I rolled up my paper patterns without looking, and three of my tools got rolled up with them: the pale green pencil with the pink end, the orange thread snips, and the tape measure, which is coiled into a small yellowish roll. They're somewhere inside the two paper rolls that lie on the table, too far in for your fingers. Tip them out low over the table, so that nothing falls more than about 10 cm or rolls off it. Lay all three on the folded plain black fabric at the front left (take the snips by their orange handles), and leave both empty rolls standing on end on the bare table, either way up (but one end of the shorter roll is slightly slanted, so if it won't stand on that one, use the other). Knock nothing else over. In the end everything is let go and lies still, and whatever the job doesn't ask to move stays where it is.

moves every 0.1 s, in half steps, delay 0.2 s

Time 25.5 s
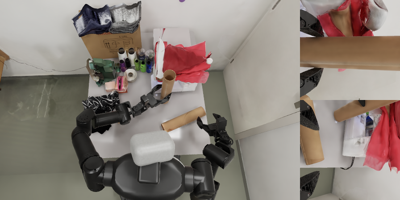C571 R585790327485558580598499520092e564781209 L529785369581501559559500419068e406752296

L501512498
L501512498
L502512496
L502514496
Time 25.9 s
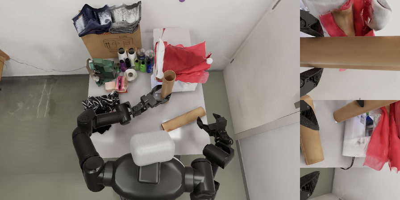C571 R585790327485558580598499520092e564781209 L529786369581500559559500419068e407753296

L500512496
L500500500500500500490
hold
hold
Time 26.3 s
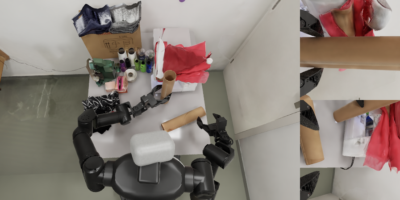C571 R585790327485558580598499520092e564781209 L529786369581500559559500419068e407753296

hold
L500502500500500500525
L500502500500500500525
L500502500500500500523
L500502500500500500512
hold
